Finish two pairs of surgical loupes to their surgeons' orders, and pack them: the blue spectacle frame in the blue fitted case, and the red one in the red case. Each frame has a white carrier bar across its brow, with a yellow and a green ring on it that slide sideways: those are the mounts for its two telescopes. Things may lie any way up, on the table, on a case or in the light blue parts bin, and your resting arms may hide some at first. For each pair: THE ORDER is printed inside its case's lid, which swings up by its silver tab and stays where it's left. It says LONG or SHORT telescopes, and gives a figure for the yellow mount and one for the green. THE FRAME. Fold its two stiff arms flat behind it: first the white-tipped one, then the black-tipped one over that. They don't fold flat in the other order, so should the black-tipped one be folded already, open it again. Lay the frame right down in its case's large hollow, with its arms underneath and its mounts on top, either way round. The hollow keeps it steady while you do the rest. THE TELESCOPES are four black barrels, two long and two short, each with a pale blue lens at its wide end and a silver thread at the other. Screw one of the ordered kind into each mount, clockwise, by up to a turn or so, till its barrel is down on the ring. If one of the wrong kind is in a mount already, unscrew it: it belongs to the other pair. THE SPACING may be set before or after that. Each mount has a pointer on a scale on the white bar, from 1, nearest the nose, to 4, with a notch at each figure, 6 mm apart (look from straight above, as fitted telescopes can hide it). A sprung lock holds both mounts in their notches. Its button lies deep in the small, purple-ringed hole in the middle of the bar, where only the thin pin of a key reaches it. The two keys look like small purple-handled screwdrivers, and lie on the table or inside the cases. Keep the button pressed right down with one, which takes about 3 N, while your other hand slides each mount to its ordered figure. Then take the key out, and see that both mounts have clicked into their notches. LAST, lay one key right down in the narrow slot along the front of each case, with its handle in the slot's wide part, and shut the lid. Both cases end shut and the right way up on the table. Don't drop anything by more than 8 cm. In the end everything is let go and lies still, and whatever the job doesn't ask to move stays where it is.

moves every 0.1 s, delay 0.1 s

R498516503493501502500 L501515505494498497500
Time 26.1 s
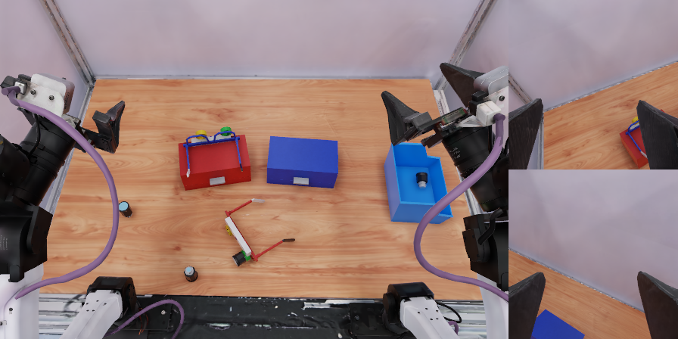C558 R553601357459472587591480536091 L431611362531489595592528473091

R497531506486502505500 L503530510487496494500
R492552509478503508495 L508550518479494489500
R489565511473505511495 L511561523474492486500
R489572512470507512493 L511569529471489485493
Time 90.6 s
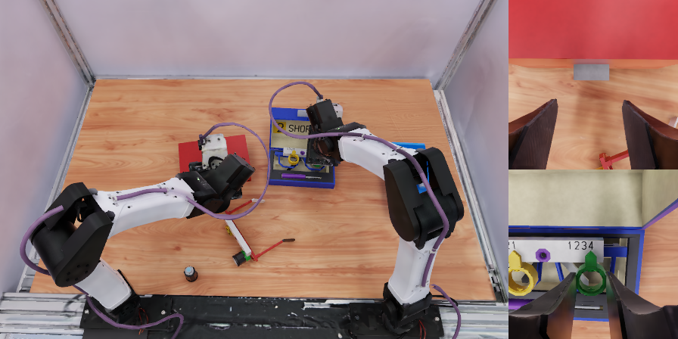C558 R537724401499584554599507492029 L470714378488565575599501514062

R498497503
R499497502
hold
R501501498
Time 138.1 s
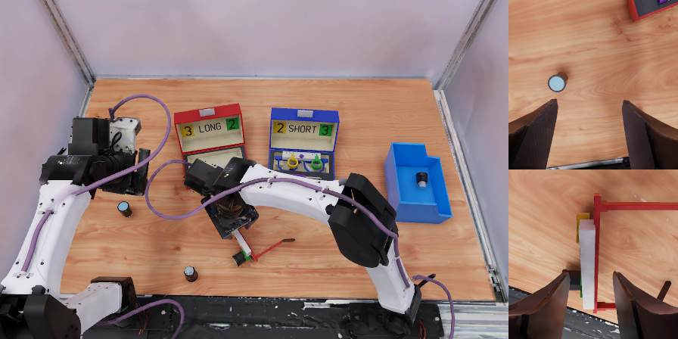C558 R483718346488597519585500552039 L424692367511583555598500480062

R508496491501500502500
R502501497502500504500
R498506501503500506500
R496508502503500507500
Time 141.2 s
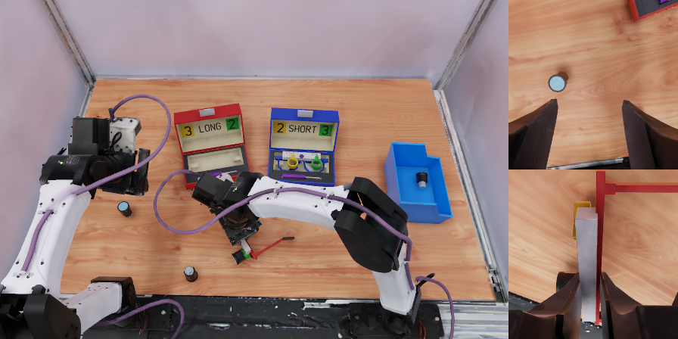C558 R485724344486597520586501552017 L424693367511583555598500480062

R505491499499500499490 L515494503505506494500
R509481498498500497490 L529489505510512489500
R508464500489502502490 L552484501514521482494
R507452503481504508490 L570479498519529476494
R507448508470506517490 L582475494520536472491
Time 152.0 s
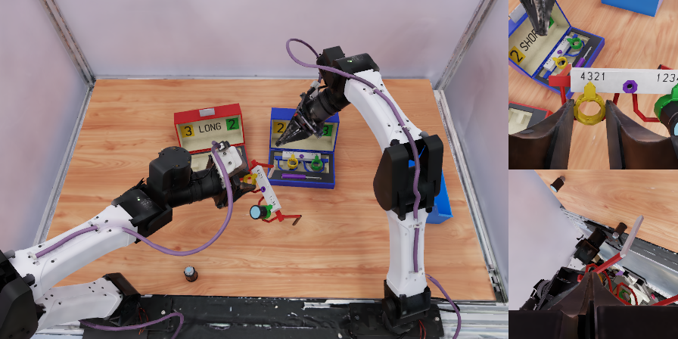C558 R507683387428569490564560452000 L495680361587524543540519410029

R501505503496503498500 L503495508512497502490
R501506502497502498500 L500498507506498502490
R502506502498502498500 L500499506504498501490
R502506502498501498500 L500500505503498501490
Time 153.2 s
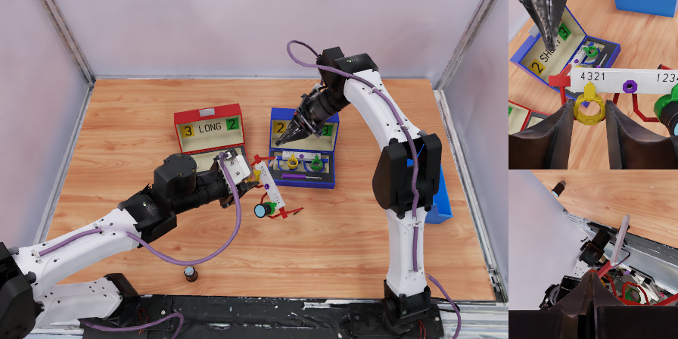C558 R507684388429570490564557448000 L495679363585522548541528413029

L501496501
L501497500
L501497500
L500497500
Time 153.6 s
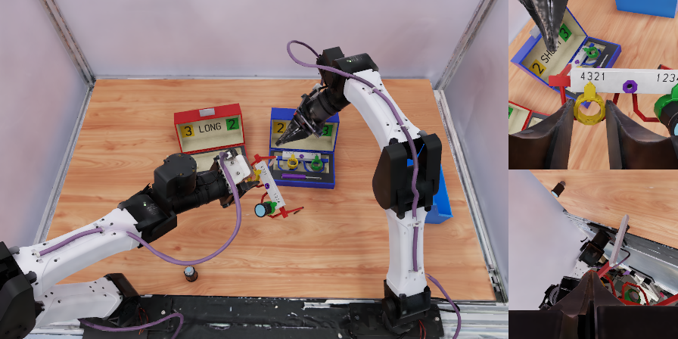C558 R507684388429570490563557448000 L495679363585521548542528414029

L500498500
L500498500
L500498500
L500498500
L500498500
L500498500
L500498500
L500498500
L500498500
hold
R490501499501499502500 L500498500
R479503498502497505500 L501498500
R473505496502496506500
R469507493502495506500
R476506491500496504500
R487505492498498501500
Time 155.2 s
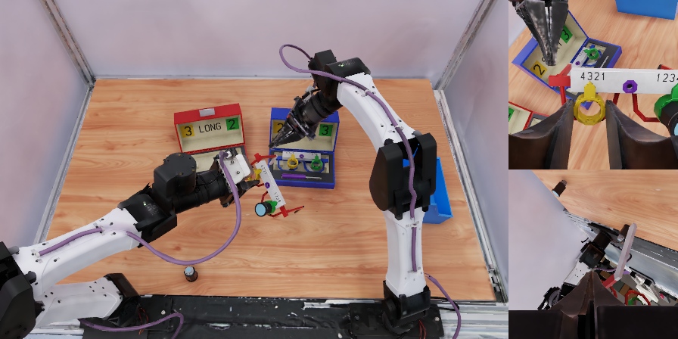C558 R501687386428568488564559450000 L495679364585521548542529414029

R498505492500500502500
R504506490503500502500
R508506479503500503500
R509496473506500504500
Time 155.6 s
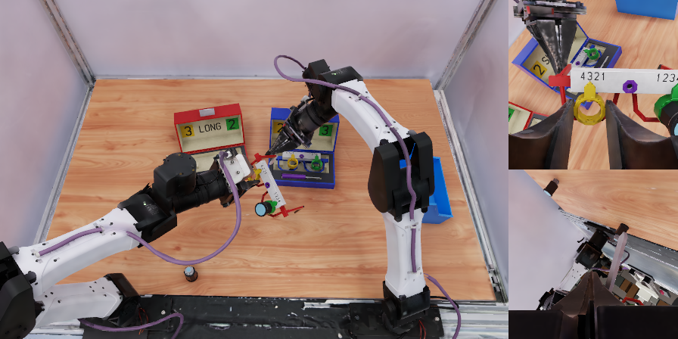C558 R503693381429569484565554447000 L495679363585521548541529414029

R505484467508499504500
R500478465509499504500
R495477469508499504500
R491479470506499503500
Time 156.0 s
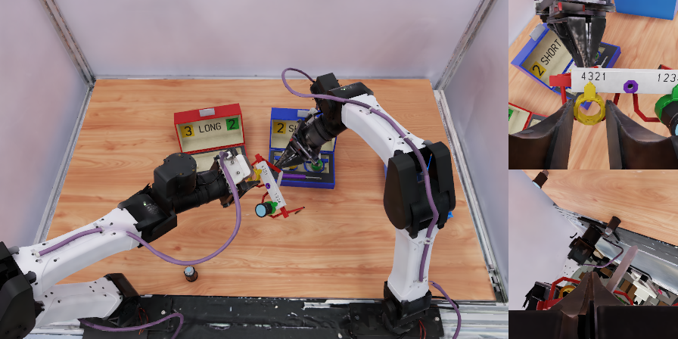C558 R505690372428569488564557448000 L495679363585521548541529413029

R488481472504498502500
R489482474502499501500
R492486480500499501500
R495489483
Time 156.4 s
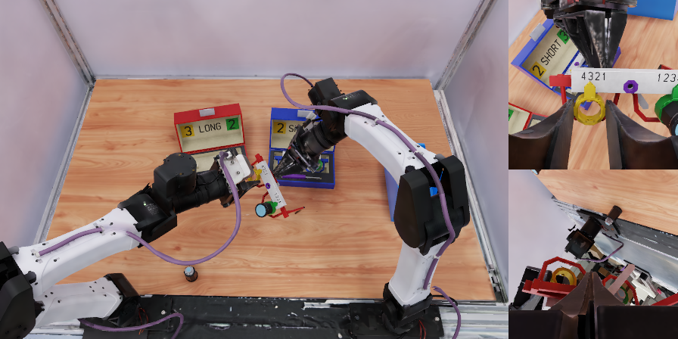C558 R502686365428569488564558449000 L495678363585521548541529413029

R508489490497499502500
R519488493495499502500
R531494489498499502500
R538500486502498503500
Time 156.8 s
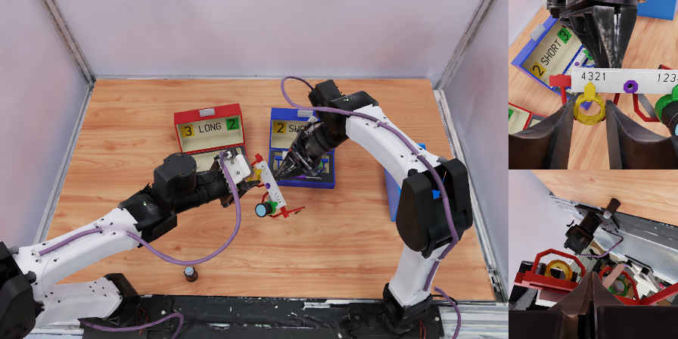C558 R506686364429569485564554445000 L495678363585521548541529414029

R527501486505497504500
R524506477507496504500
R521510475509496505500
R517510478509496505500
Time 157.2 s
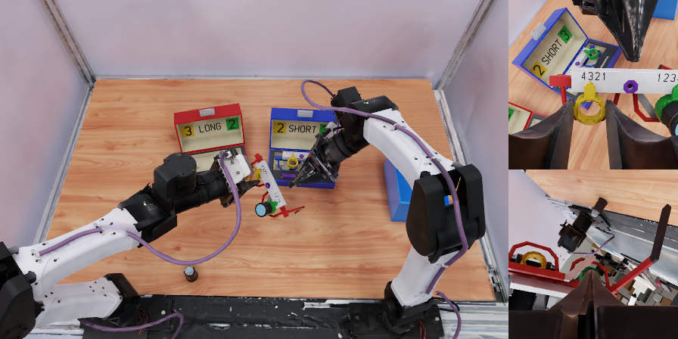C558 R515690359429569486564554446000 L495678363585521548542529414029

R519510479508497504500
R519510480508497504500
R518512477506497504500
R516516476506497503500
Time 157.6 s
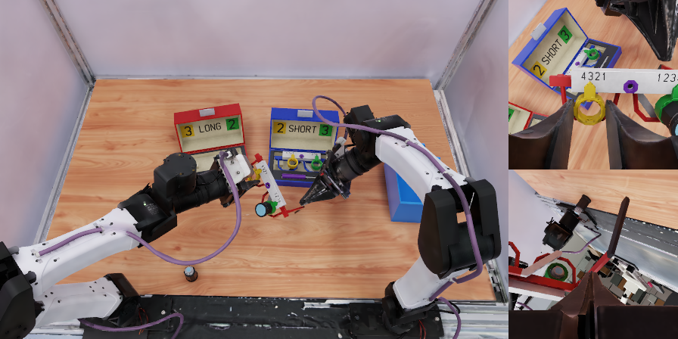C558 R522695350429569487564555446000 L495678363585521548542529414029

R511518479508497504500
R497517489507497504500
R484514499507497504500
R483506504505497503500
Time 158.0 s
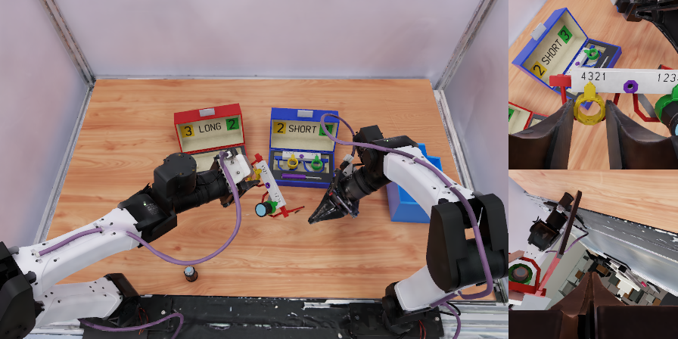C558 R524700346429569488564557448000 L495678363585521548542529414029

R487503500501498503500
R490500505
R488496513497500501500
R482490522497499501500
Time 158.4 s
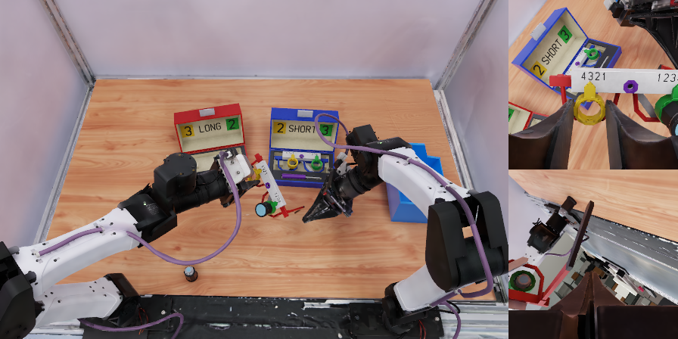C558 R521702347429569487564557448000 L495679363585521548542529414029

R477481528498499501500
R473474525
R470471519
R471471508499499500500
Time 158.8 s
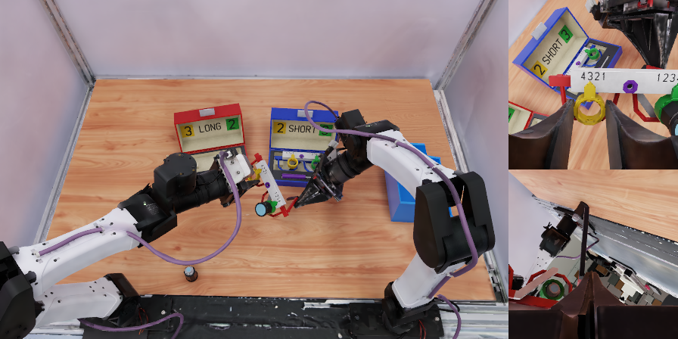C558 R514695357429569486565556449000 L495679364585521548542529414029

R472471502
R475473497499500500500
R477475496
R482481498501501501500
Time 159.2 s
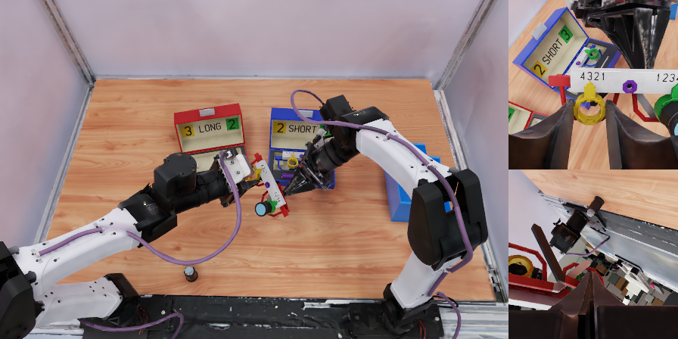C558 R508690357429569485565556449000 L495679364585521548542529414029

R486485501503500503500
R489487501503500504500
R490487501504499505500
R490487501504498505500
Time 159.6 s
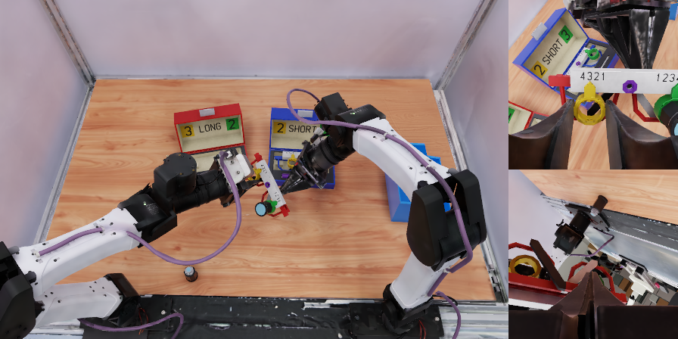C558 R507689357430570486565554447000 L495678364585521548542529414029

R490487500504498505500
R498490502502498505500
R504493503500498505500
R505494504500498505500
R507496505499498505500
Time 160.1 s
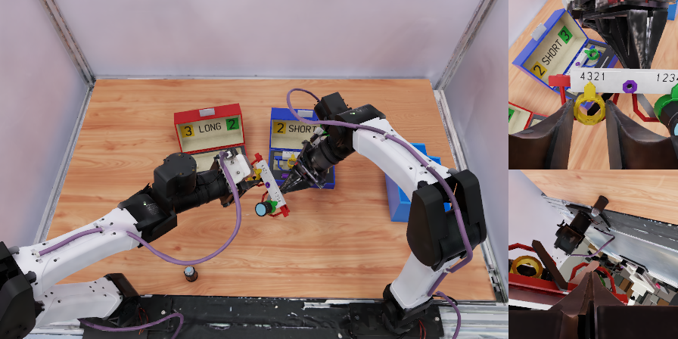C558 R507688357429569486565555447000 L495678363585521548541529414029

R509500507500498504500
R510503507
R509503507
R509502506
